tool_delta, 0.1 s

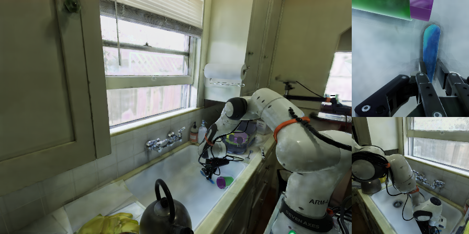R 265 765 1064, -1 100 -1, -88 -1 -47, 22. Camera 609, 1 28 96, 100 -3 0

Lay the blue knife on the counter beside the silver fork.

R493496510501500499478
